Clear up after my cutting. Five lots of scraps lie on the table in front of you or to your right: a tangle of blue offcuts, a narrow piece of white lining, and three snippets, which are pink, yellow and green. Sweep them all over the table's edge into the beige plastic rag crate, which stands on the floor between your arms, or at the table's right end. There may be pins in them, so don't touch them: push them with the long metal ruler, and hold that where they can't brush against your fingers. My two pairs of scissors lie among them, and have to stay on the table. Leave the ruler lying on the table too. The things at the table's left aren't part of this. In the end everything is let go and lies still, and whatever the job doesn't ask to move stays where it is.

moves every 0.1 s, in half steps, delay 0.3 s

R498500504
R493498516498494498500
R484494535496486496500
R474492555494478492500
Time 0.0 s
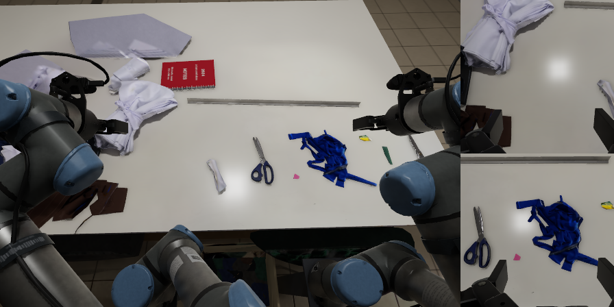C561 R596640351497589545600502502087 L415637345500589546600499503087

R467494573492472490500
R460500590490468490500
R453506608488462489500
R448518624488458489500
R446530638489452487500
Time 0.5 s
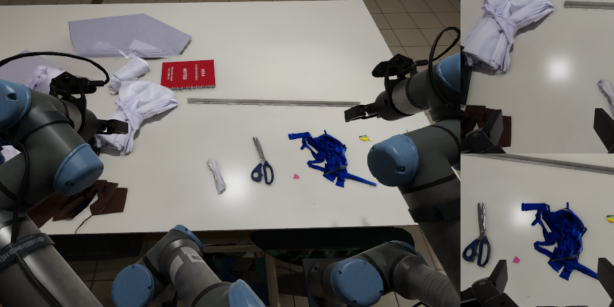C561 R590639364496592540598496520087 L415637345500589546600499503087

R443546648488450489500
R443562656488446491500
R443582660488444493500
R447600662490444494500
R449618658490444494500
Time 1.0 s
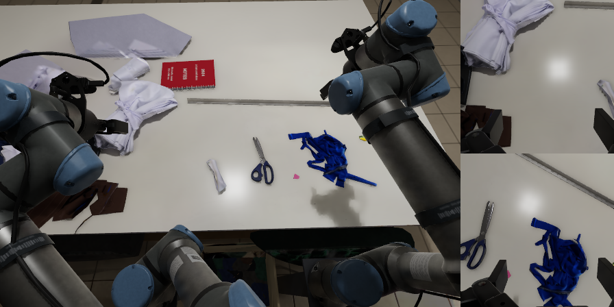C561 R577647395491596528583492555087 L415637345500589546600499503087

R455634652492444496500
R460648642492446500500
R464656631492448502500
R469660617492450502500
R475658601494454502500
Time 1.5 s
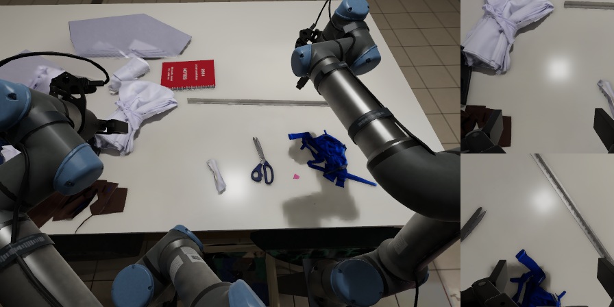C561 R565675431485598515550494586087 L415637345500589546600499503087

R482654583496458504500
R485644569498464506500
R490628554498468506500
R492606542498474504500
R495578528500482502500
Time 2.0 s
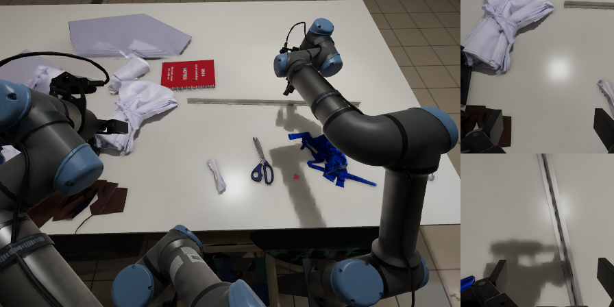C561 R560710453479598504516499599087 L415637345500589546600499503087

R497548516500490502500
R500522506
R500508502
hold
hold
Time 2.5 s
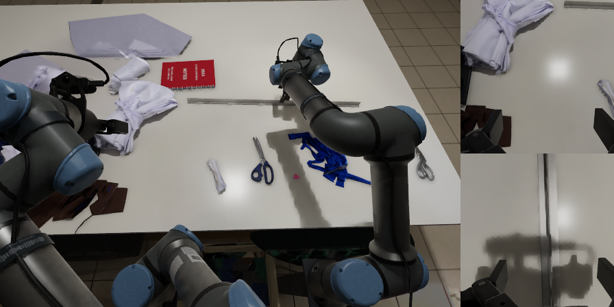C561 R559727459476597501503500600087 L415637345500589546600499503087

hold
R500514502500498500460
R500526502498498500460
R500532502498498500460
R500528502500500500460
R502518502500500500468
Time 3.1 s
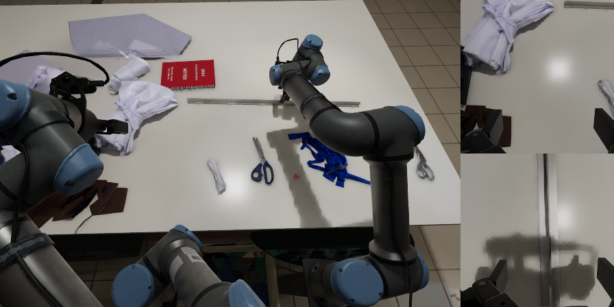C561 R559729460476597500502500600072 L415637345500589546600499503087

R502520500500500498480
R502518500500500498492
R500520500
R498518500
R500512500
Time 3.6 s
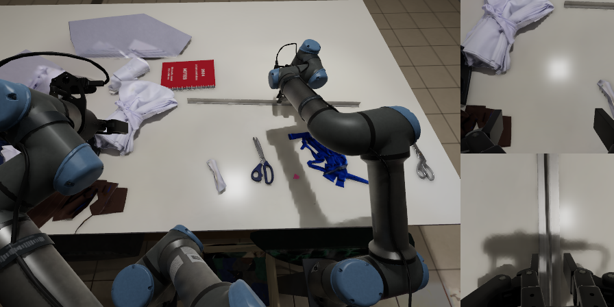C561 R559734460477597500502501600026 L415637345500589546600499503087

R500506500
R500502500500500500473
R500502500500500500473
R500502500500500500474
R500500500500500500488
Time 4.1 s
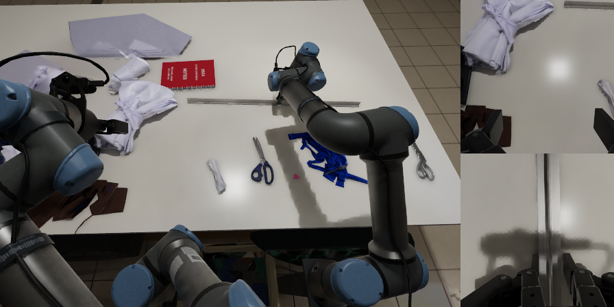C561 R559736460477597500502500600026 L415637345500589546600499503087

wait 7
R500488498
R500476498
R500464500
R500458504
R500456504
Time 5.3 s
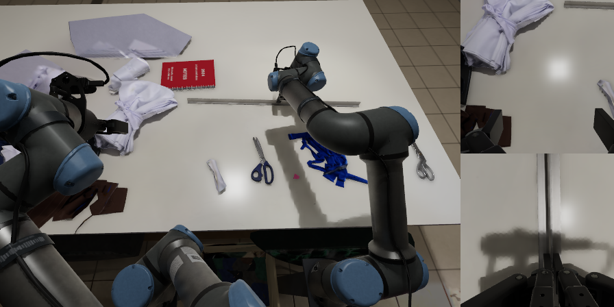C561 R559735459477597499502501600004 L415637345500589546600499503087

R500470504
R498480504
R498490504
R500492504
R500492504
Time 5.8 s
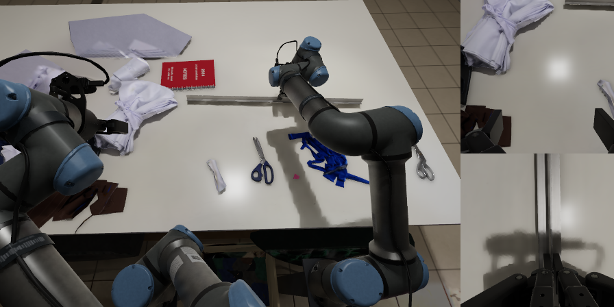C561 R559730459477597499502501600004 L415637345500589546600499503087

R500492504
R500494502
R500494502
R500496502
hold
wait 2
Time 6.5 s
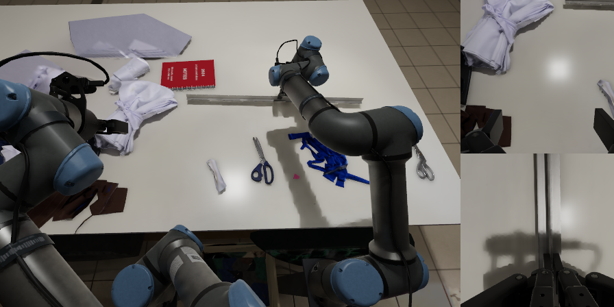C561 R559729460477597500502501600004 L415637345500589546600499503087

R484490489500498500496
R446464458500494502496
R398432411500486504496
R362408364500480504496
R353400331500478504496
R364406312500478504496
R390422313500480506496
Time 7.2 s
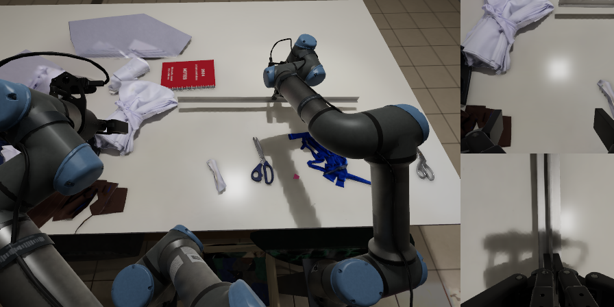C561 R543718446475597498494500600004 L415637345500589546600499503087

R421442340500482504496
R453466394498488502496
R480488451
R495500486
R500504496
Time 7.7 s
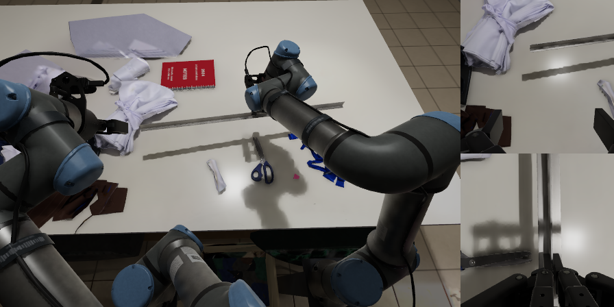C561 R520701409473596494479500598004 L415637345500589546600499503087

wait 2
R500514498
R500526498
R500536500
R500538500
R500538498500500502496
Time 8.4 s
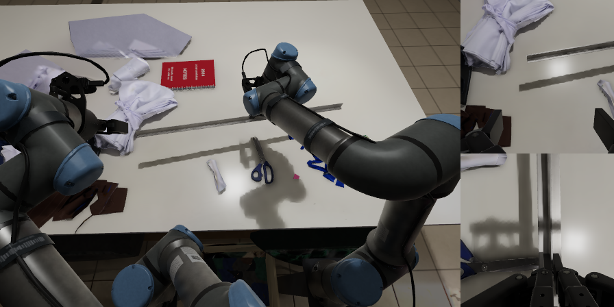C561 R519702407473596494479500598004 L415637345500589546600499503087

R500538498
R500534498
R502534500
R502536500
R502538500
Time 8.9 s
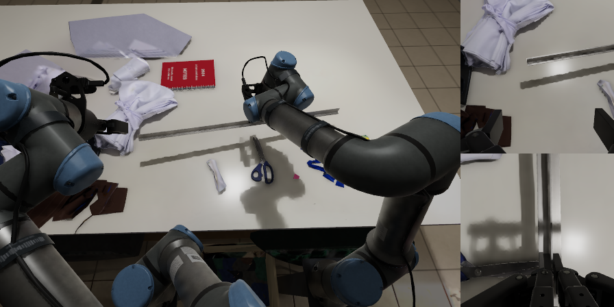C561 R519710407472596494479500598004 L415637345500589546600499503087

R500538500
R502538498500500502496
R502538498
R502534498
R500534500
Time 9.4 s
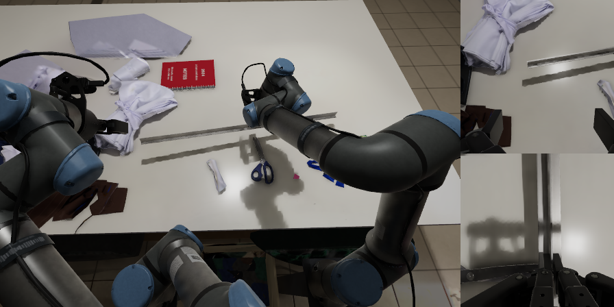C561 R519717407471596494479500598004 L415637345500589546600499503087

R500536500
R502538498
R502538498
R502538498
R500538500500500500496
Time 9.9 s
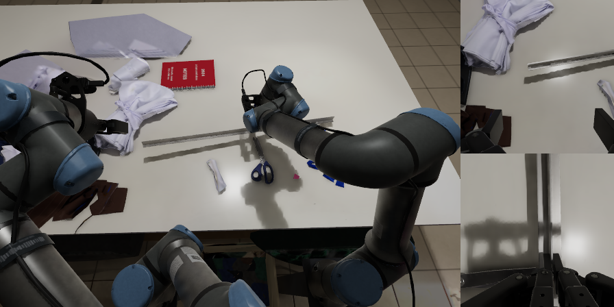C561 R519724407471595494479499598004 L415637345500589546600499503087

R500536498
R505524486500502502496
R511512476500504500496
R513504469500506500496
R513500471
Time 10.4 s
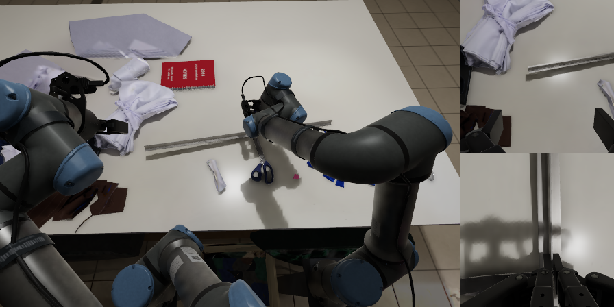C561 R519731407470595495479499598004 L415637345500589546600499503087

R511500468500506500496
R511500470
R511500470500506500496
R514500493500510502496
R518500511500516502496
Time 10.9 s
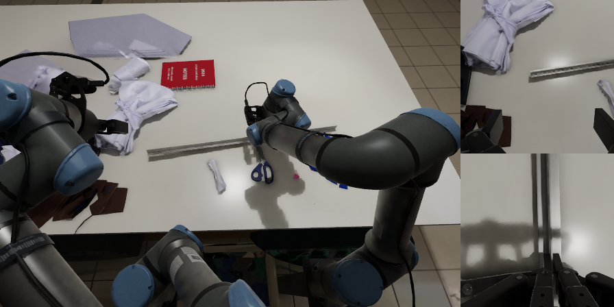C561 R522731400470595496483499599004 L415637345500589546600499503087

R521500527500518500496
R513504519500512500496
R515504521500514500496
R517504521500516500496
R523504525498520500496
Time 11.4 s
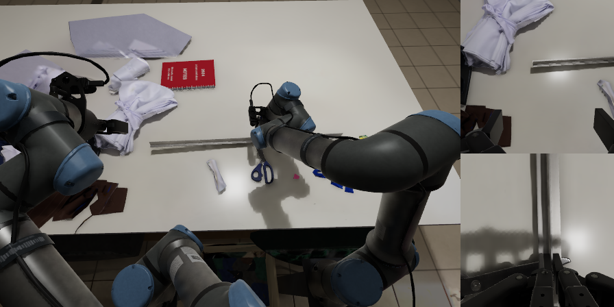C561 R526731401469595499493498600004 L415637345500589546600499503087

R515502519500512500496
R517504519500512500496
R519504519500514500496
R525504523500520500496
R517502517500514500496
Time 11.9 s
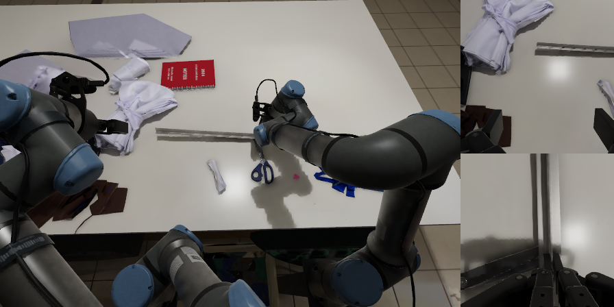C561 R529731405469595503504498600004 L415637345500589546600499503087

R517502515500512500496
R519504515498512500496
R521504517500514500496
R519504517500514500496
R514504511500510500496
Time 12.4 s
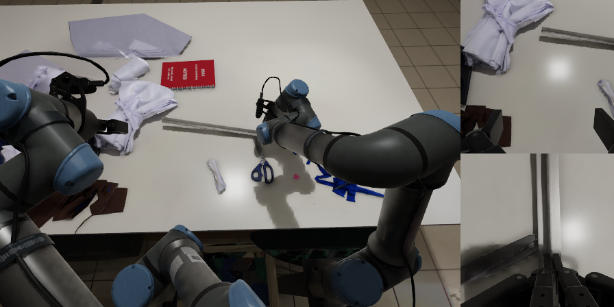C561 R534731409469595506516499599004 L415637345500589546600499503087

R514504509498508500496
R512502509500508500496
R516502509500510500496
R514502509500508500496
R514502507500508500496
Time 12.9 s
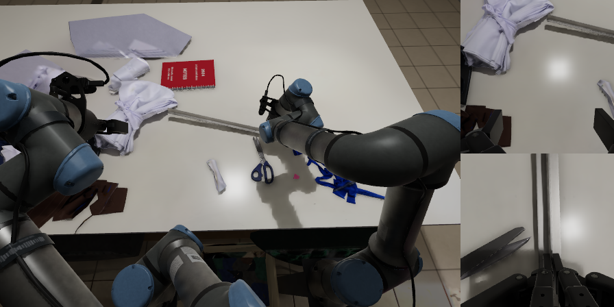C561 R537731412469595509524499597004 L415637345500589546600499503087

R512500507500506500496
R512502507500506500496
R510502504500506500496
R506502504
R506502504
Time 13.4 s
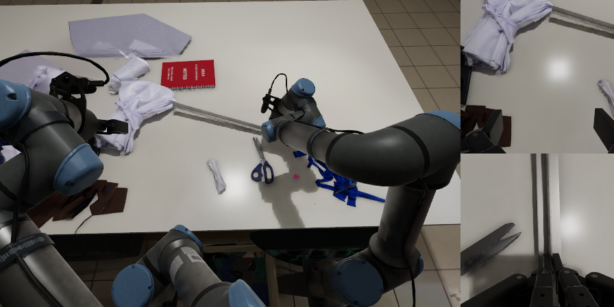C561 R539731413470595511529499596004 L415637345500589546600499503087

R508502502500502500496
R508502504500504500496
R508504502
R508504502500504500496
R508504502
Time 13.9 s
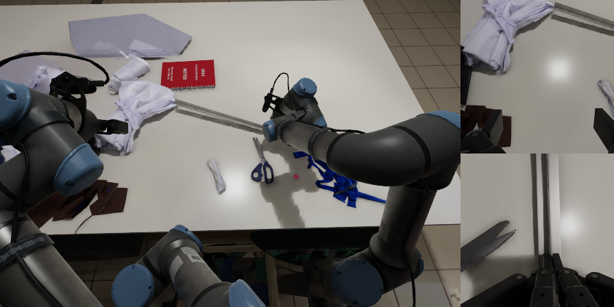C561 R541730414470595512532498595004 L415637345500589546600499503087

R506504502498504500496
R506504502498504498496
R506504502
R506504502500504500496
R506504502
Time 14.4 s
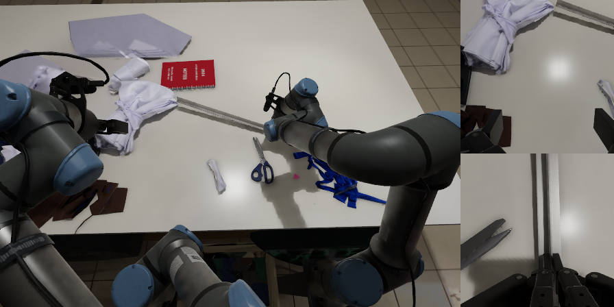C561 R542730415470595512535499594004 L415637345500589546600499503087

R506504504500504500496
R508506502
R506504502
R502504500
hold
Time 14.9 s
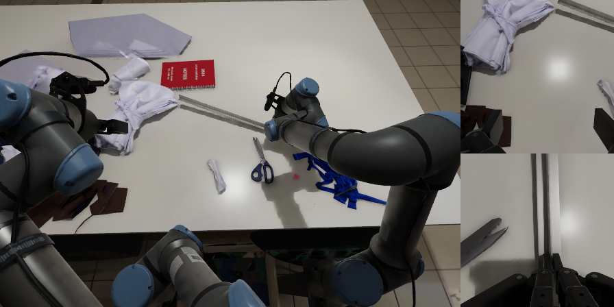C561 R543730416471595513537498593004 L415637345500589546600499503087

hold
hold
hold
hold
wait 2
R502500502500502500496
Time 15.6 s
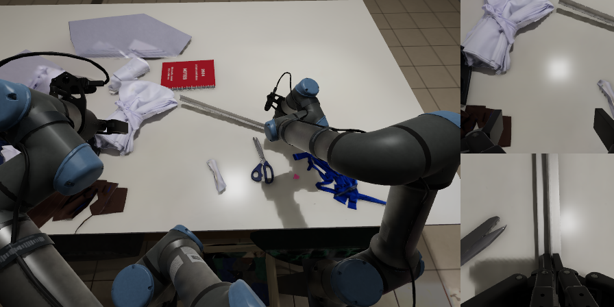C561 R543731416471595513537499593004 L415637345500589546600499503087

hold
R494500492
R487500481
R481500473500496500496
R479496473
R479496473500494500496
R479496473500496500496
R485498479
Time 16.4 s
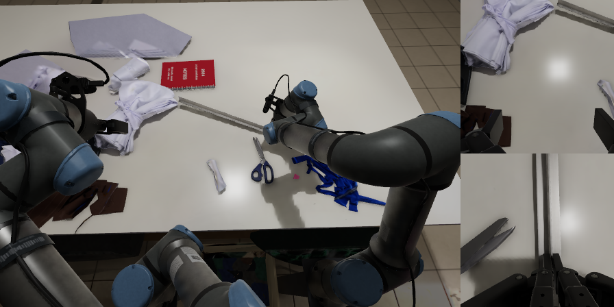C561 R541731412471595513536499593004 L415637345500589546600499503087

R485498479500496500496
R485500475500494500496
R483500471500492500496
R483500469500492500496
R483498471500492500496
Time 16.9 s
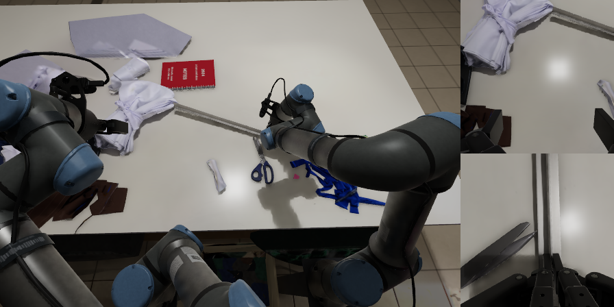C561 R537731407471595512533499594004 L415637345500589546600499503087

R483498471500492500496
R483500471500494500496
R485500473500494500496
R485498473500494500496
R487496471500494500496
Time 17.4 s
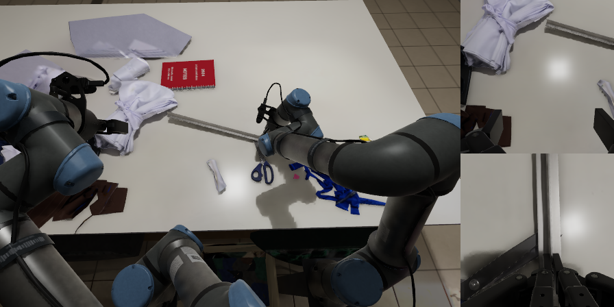C561 R533732400470595510527499596004 L415637345500589546600499503087

R485494469500492502496
R487494467500492502496
R485494469502492502496
R487496467502494500496
R487496469500492500496
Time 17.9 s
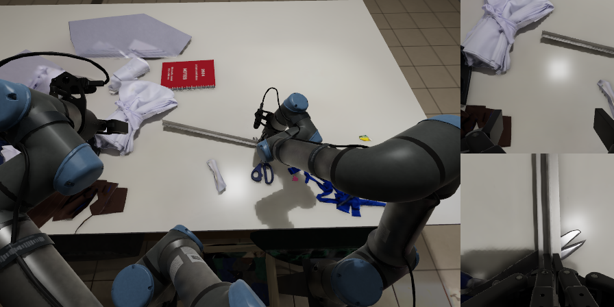C561 R530732394469595508522499598004 L415637345500589546600499503087

R491496478
R493496478
R495496474500498502496
R493496468
R500498490502502502496
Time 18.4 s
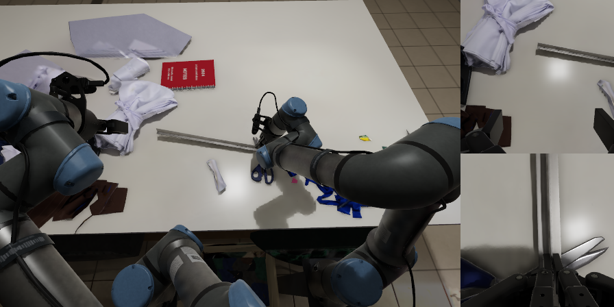C561 R528731388469595506517499598004 L415637345500589546600499503087

R507498512500506500496
R517500529500510500496
R515502529500510498496
R517504529500510498496
R513500529500510500496
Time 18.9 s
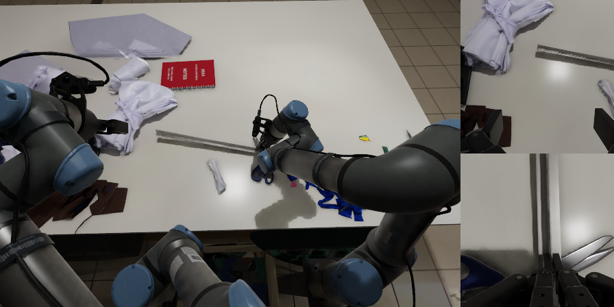C561 R528731387468595507519499598004 L415637345500589546600499503087

R515500527500510500496
R515500525500510500496
R517500529500510500496
R519500529500510500496
R519500529500510500496
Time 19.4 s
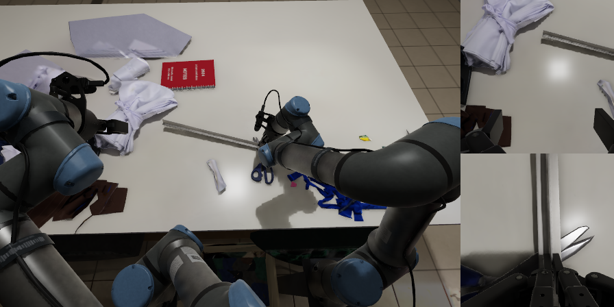C561 R532731393470595510527498596004 L415637345500589546600499503087

R517500525500508500496
R517500525498510500496
R517500525500510500496
R521498527500510500496
R521498527500510502496
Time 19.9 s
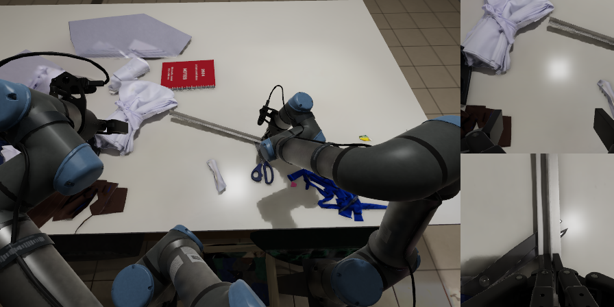C561 R536731399470595512534498594004 L415637345500589546600499503087

R521498527500510502496
R517498523500508500496
R517500523500508500496
R519502523500510500496
R523504523498512500496
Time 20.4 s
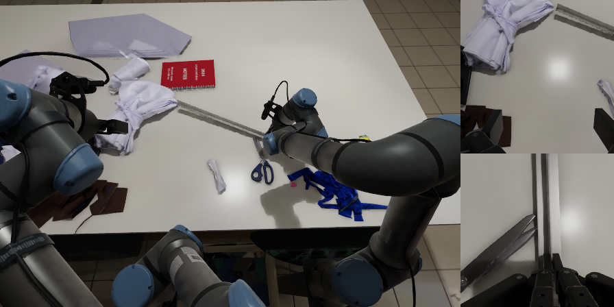C561 R540731405471594515541499591004 L415637345500589546600499503087

R523502523500510500496
R523502523498510498496
R521504521500510498496
R521502521500510500496
R525502519500510500496
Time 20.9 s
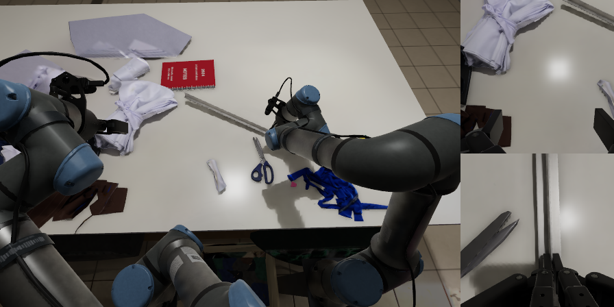C561 R545732411472595516548499588004 L415637345500589546600499503087

R525500521500510500496
R525500521500510500496
R525500521500510500496
R521500517500508500496
R521500515500508500496
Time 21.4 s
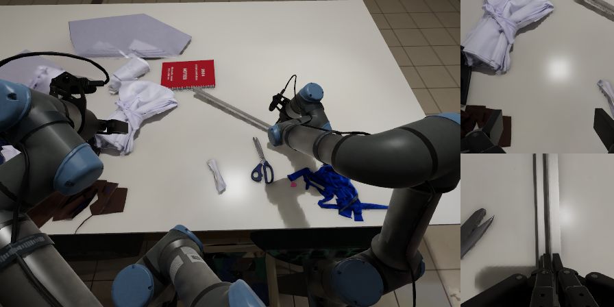C561 R550732415474595519554499584004 L415637345500589546600499503087

R525500515500510500496
R529500519500512500496
R529500519500512500496
R527500517500510500496
R521500513500508500496
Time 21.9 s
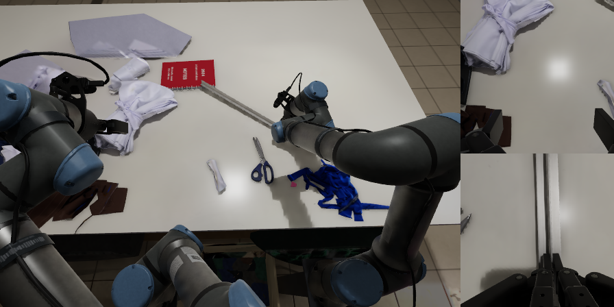C561 R555732419475595521560498580004 L415637345500589546600499503087

R521500513500508500496
R525500513500510500496
R529500515500510500496
R529500515500512500496
R527500515500510500496
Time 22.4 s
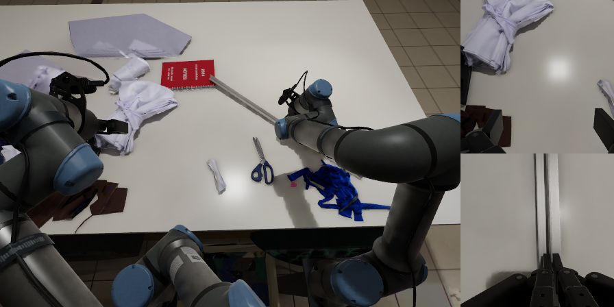C561 R561732423477595522566498575004 L415637345500589546600499503087

R529500515500512500496
R529500515500512500496
R531500513500514500496
R531498513500512500496
R529498513500512500496
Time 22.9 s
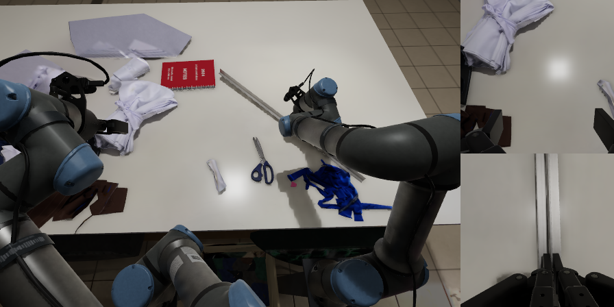C561 R568732426479595524572498569004 L415637345500589546600499503087

R529500513500512500496
R532502511500514500496
R532500509500512500496
R530498509500512502496
R522500507500508502496
